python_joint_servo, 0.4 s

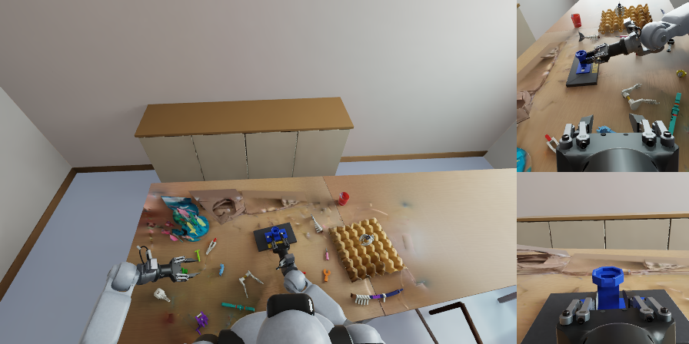R joints -55 69 -13 94 26 -5 26, 575 -40 47, 95 19 -23, 20 -98 0, 37. L joints -54 19 93 -105 -41 -2 67, 346 328 217, 29 -73 -61, -95 -27 -12, 54. Camera -54 53 1290, 66 -1 -75, -4 -100 -2
right.servo_j([-0.962, 1.207, -0.229, 1.633, 0.459, -0.087, 0.452])
right.gripper.move(0.037)
left.servo_j([-0.935, 0.331, 1.616, -1.835, -0.714, -0.030, 1.170])
left.gripper.move(0.054)

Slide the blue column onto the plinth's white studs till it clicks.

right.servo_j([-0.988, 1.190, -0.232, 1.667, 0.453, -0.084, 0.458])
right.gripper.move(0.036)
left.servo_j([-0.900, 0.295, 1.661, -1.888, -0.628, -0.058, 1.155])
left.gripper.move(0.036)
